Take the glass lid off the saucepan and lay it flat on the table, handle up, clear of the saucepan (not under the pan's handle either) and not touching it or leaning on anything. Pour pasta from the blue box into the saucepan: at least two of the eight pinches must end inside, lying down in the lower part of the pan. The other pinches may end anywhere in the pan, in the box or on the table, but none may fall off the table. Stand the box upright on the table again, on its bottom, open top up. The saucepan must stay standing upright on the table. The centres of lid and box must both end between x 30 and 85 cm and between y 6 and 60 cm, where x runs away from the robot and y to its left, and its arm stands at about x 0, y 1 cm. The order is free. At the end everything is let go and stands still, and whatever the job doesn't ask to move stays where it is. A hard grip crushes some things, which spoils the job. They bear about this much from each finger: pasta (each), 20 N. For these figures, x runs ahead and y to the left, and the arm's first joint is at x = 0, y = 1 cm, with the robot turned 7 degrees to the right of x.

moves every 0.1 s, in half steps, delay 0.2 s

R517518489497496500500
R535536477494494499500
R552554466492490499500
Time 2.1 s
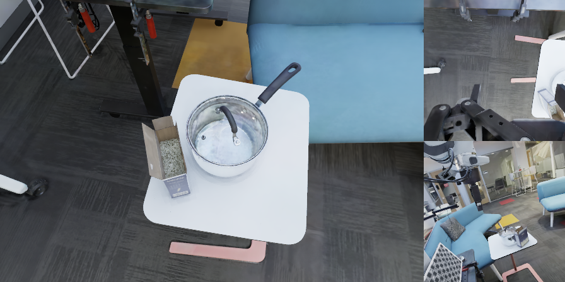C563 R425525377503600507599498488086e437441490

R564566458490488498500
R564566458490488498500
R566566457489488496500
R566566457489488496500
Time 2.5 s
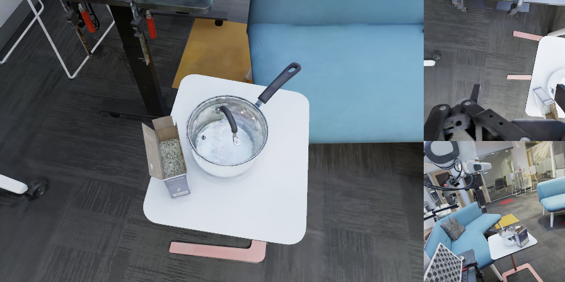C563 R431532372502600504600498493086e437440487

R567566456487488497500
R550550467490492498500
R550550467492492496500
R554552464490492498500
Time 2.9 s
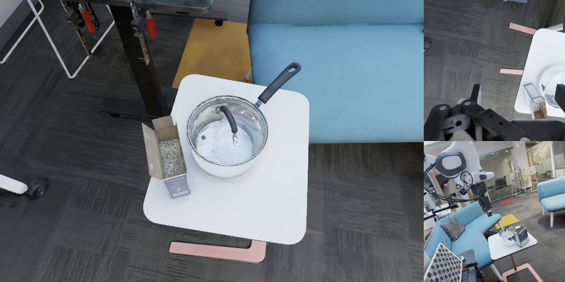C563 R440542366502600499600498500086e436439481

R563560460489490496500
R553550467492492496500
R553554467492492496500
R555556463492490496500
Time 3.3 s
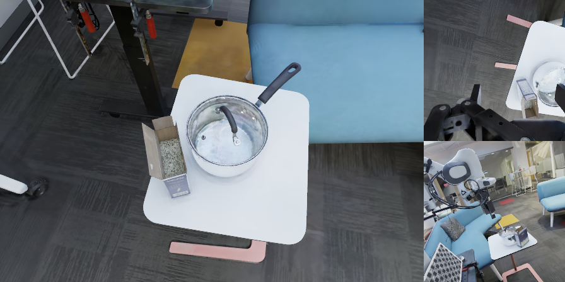C563 R447549361503600494600497506086e436438475

R563562460489490496500
R553550467492492496500
R553552467492492496500
R555554463492492496500
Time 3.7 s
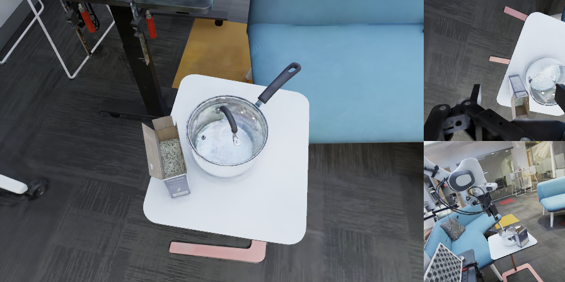C563 R455557356504599490599497511086e437437466

R563558457492490496500
R554548464493492498500
R555550460493492498500
R557552453490492498500
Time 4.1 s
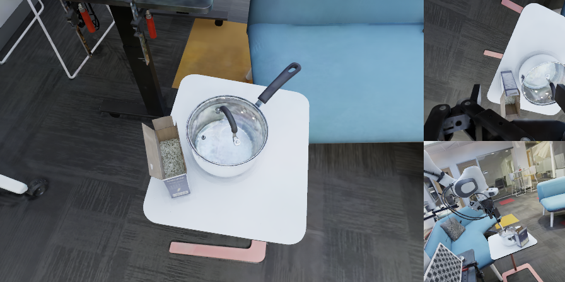C563 R462565352505599487599497517086e438437457

R562558447490490498500
R552548456492492499500
R553550454492492499500
R558552451492492499500
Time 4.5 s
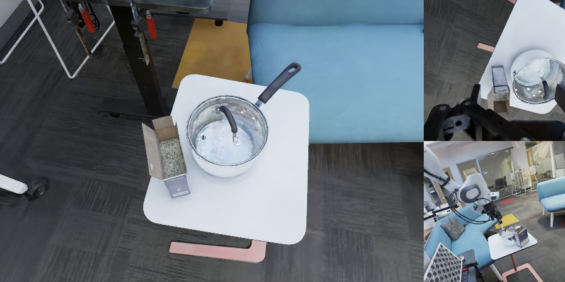C563 R470573347507598483597497522086e440439447

R565558447490490498500
R556548457493492498500
R556552455493492498500
R558554451492492499500
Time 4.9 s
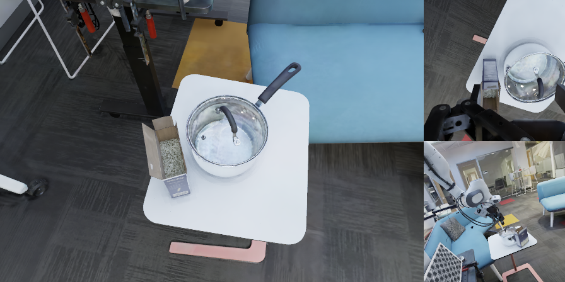C563 R477580342509597479596497528086e441442436

R564558446489490499500
R550548454492494499500
R552554453492494499500
R554556449489492499500
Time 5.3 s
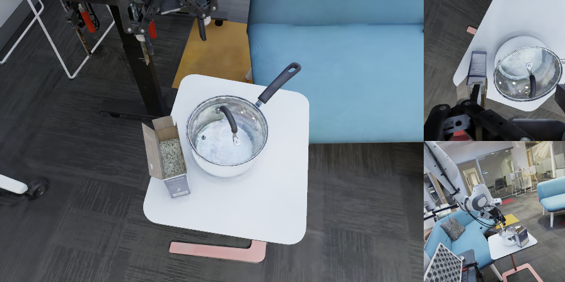C563 R486588337510597476594498533086e445447426

R560560444489490499500
R549550455492492499500
R549554453492494499500
R551556448492494499500
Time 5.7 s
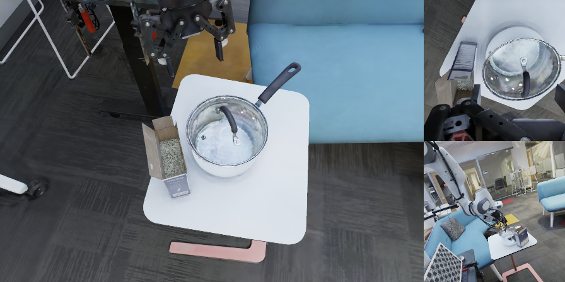C563 R493595333512595473593499538086e450453417

R552556447492494499500
R543544458494496499500
R537542460
R531536462
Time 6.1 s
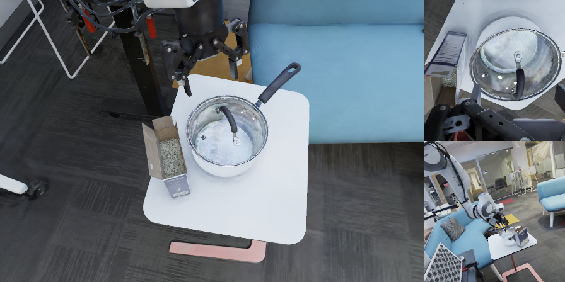C563 R500603328514595471591499541086e455460411

R527532463
R525530467
R520526471
R515518477
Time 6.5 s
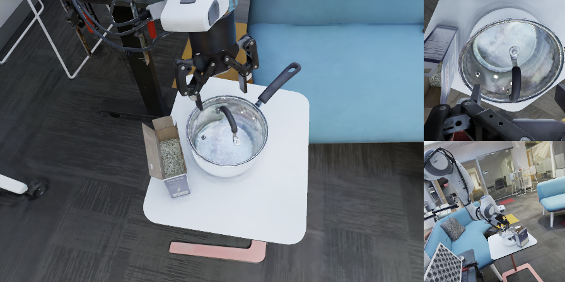C563 R505608324514595471591499542086e459465407

R509516480
R506516482
R506518482
R506520482
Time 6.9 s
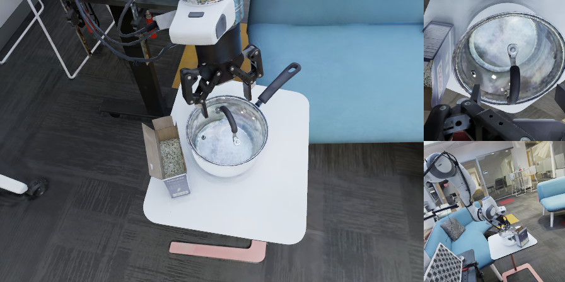C563 R507612323514595471591499543086e461468405

R506520482
R505514483
R504508486
R503502487
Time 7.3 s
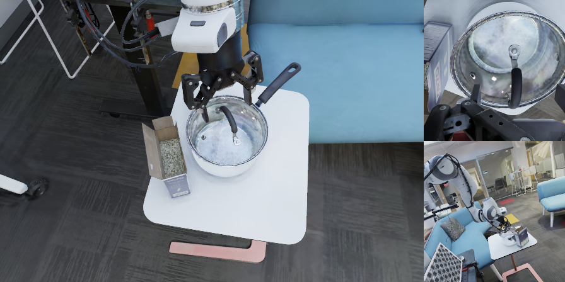C563 R507614322514595471591499542086e461471403

R502500490
R502498490
R502500490
R501500492
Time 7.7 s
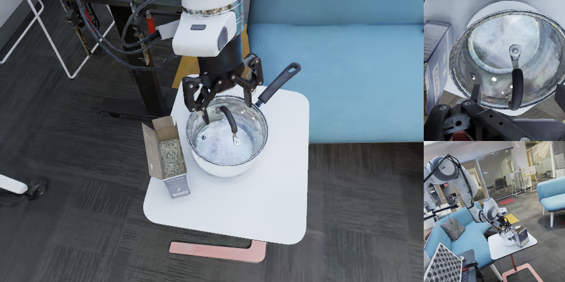C563 R507615321514595471591499542086e462471403

R501502494
hold
hold
hold
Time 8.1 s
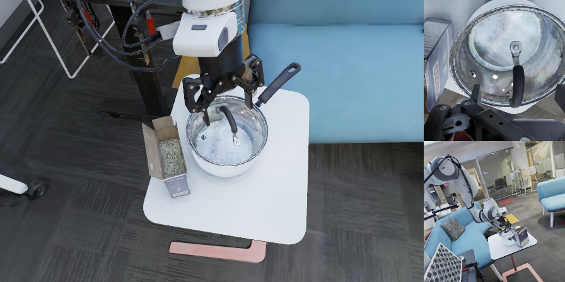C563 R508615320514594470591500542086e462472403

hold
hold
R500498500500500500460
R502496499500500500460
R503494497500500500460
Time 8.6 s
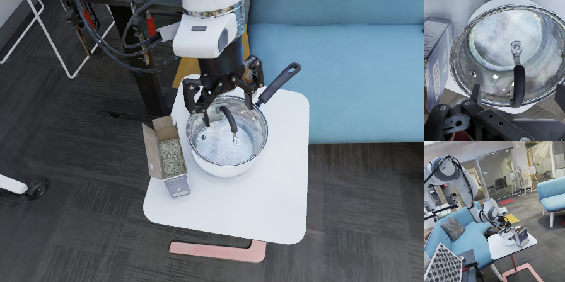C563 R508615320514594469591500542085e462472403

R502494496500500500460
R503494497500500500460
R502494499500500500460
R500496500500500500460
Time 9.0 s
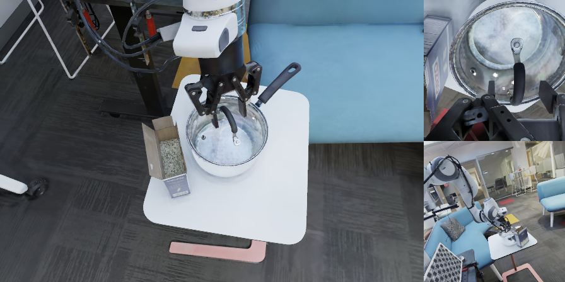C563 R508614319514594469591500542049e462472403

R500496500500500500466
R498496501500500500476
R500496503500500500486
R500488503501500502487
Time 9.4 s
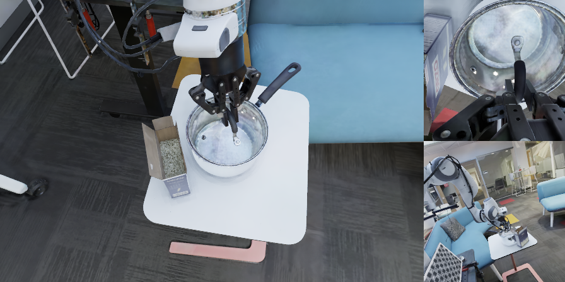C563 R508614319514594469591500542014e462472403

R500478503501500502487
R500454503501500502487
R500432503
R511418491501498502490
R523412481501496502490
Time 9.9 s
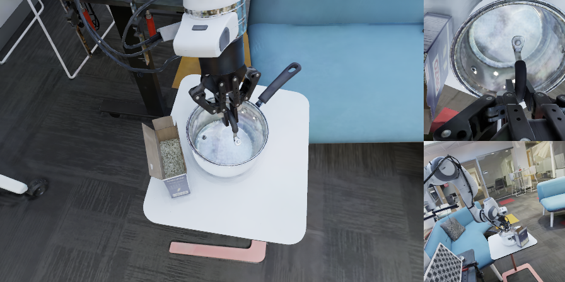C563 R508613318514594468591500542014e462471403

R538422467503492500490
R548436451504488502490
R536458458504488502490
R540472447504486502490
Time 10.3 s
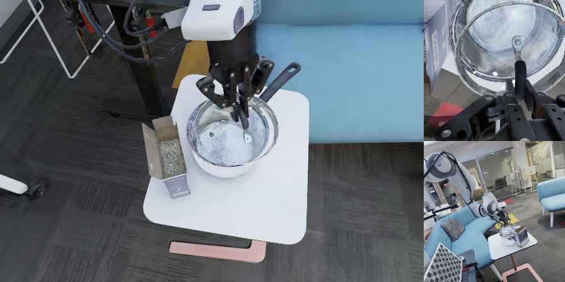C563 R513604315515593468590500543014e461468405

R546486439503486500490
R547494441503486500490
R557500433503486500490
R563506428504484499490
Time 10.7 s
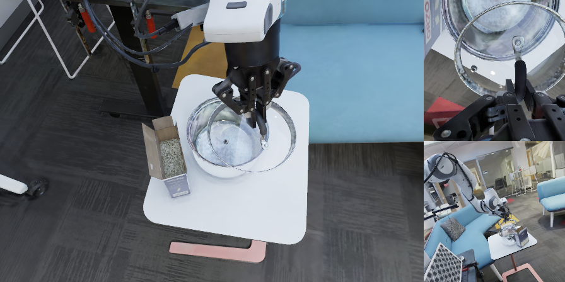C563 R519599308516594468588501547014e461470404

R560506431504486499490
R563512426504486499490
R564518423503484497490
R559518429503486497490
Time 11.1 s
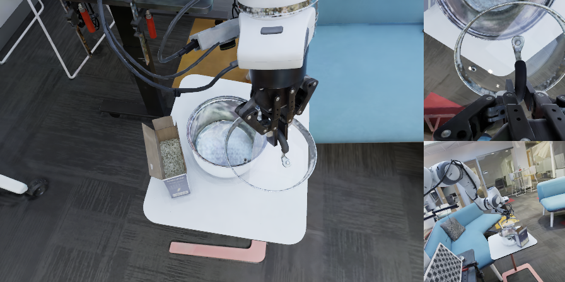C563 R527600300516594469586502551014e463477399

R559530429503486497490
R561540430505484496490
R550534441503486497490
R548546445505484496490
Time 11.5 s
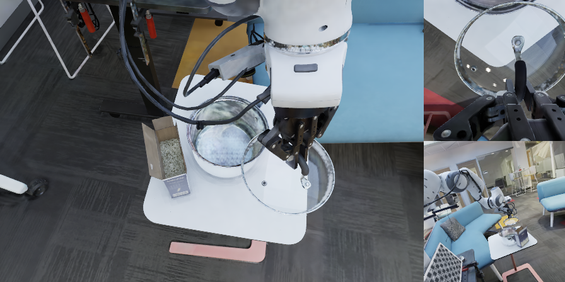C563 R535603291517594470583502555014e465488395

R547556449503484497490
R540570457503482497490
R534582465502482496490
R519588482503482495490
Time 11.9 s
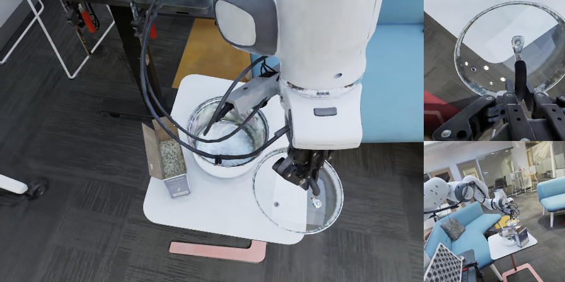C563 R540611285518594472580502560014e468502391

R508582491503482495490
R502558493503486495490
R497538497502488493490
R496522498502490493490
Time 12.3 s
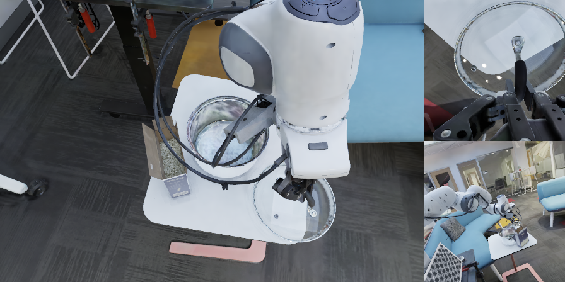C563 R542625284520594474575503566014e469516390

R496514501501492492490
R496510501501492492490
R497510503501492492490
R498510504502494493490
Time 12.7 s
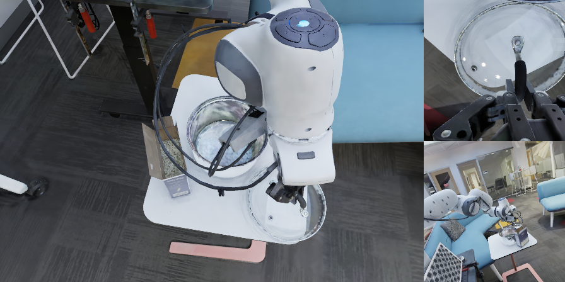C563 R540632285520595475573503568014e469521390

R501510502502494493490
R504508502502494493490
R506508498499494493490
R505506496499496493490
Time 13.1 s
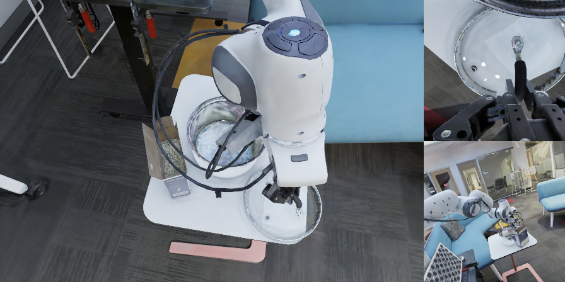C563 R539635286520595475573503569014e468523390

R505506496501496494490
R503504497502496493490
R503504497502496493490
R502504499502496493490
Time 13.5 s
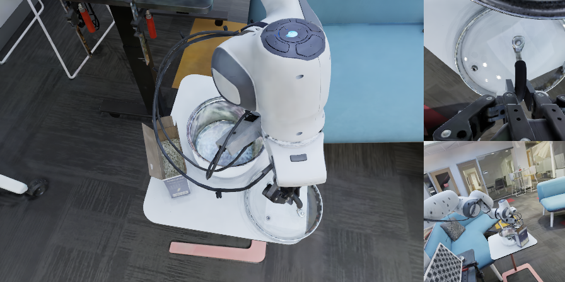C563 R540635285521594474573503569014e468523390

R502504499502496493490
R502504499502496496490
hold
hold
hold
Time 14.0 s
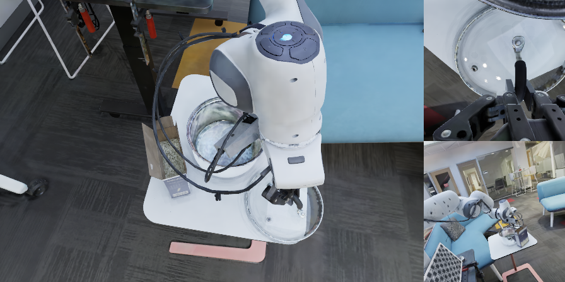C563 R540635285523594475572501570014e467524389

R500502503
R500502503
R500502503
R500502503
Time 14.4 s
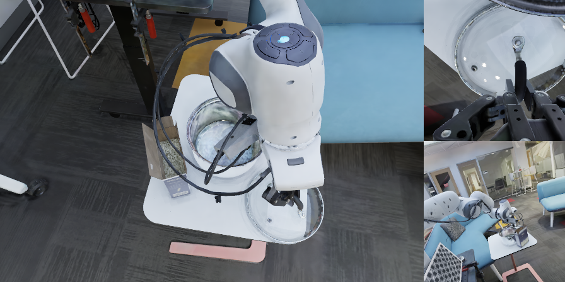C563 R540635285524594475571501570014e467524389

R500500503502500499540
R500496503502500499540
R500472503500502500540
R498446501497506500532
R487424516496510498522
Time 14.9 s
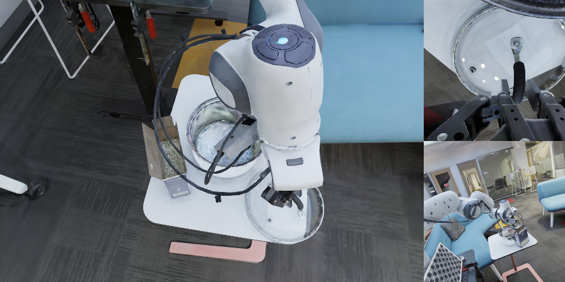C563 R540636285524594476571500570029e467524389

R472410535494516499513
R449414562496520501500
R429420581497520503500
R422432584498520504500
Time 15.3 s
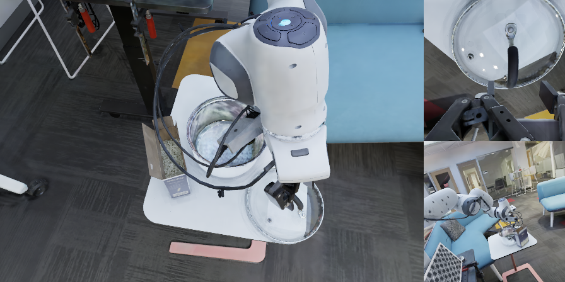C563 R542629285527592472573499568056e467517389

R412440592499518506500
R408442596498518504500
R406442600498518504500
R403444602497520503500
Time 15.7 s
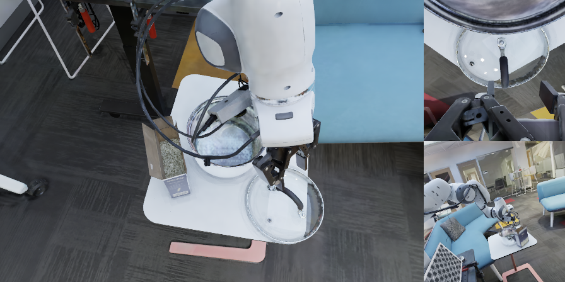C563 R536623293526591469577500563056e465501390

R403446602497520503500
R403448602497520503500
R422452584498516501500
R422454581497516500500
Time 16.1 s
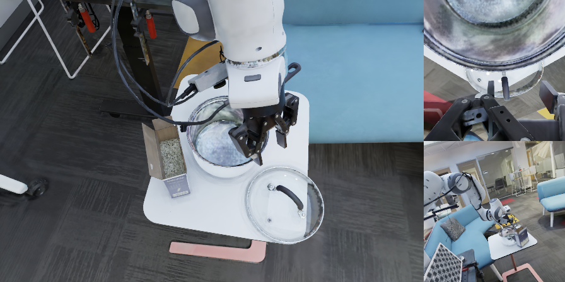C563 R526620304524591466581500559056e465488394

R418456580496518498500
R410458583496520498500
R424460572497516500500
R422460569496516498500
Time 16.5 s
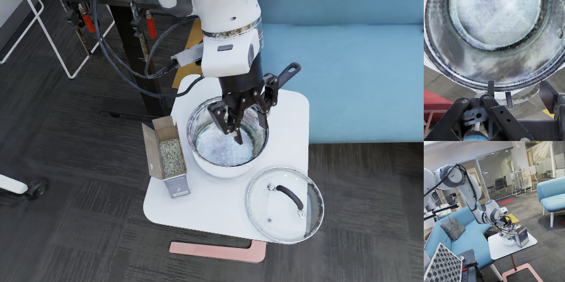C563 R518618314522591464584501555056e465480399

R418460567496518498500
R410462570495520497500
R403466568495520497500
R398468565495522497500
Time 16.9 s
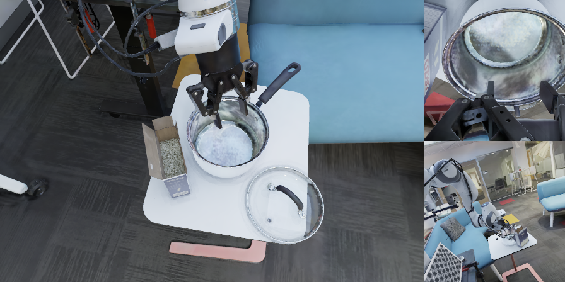C563 R508617322521590461586502551056e465475402

R408468554496520495500
R406470540495520494500
R403472527494522492500
R420472519495520494500
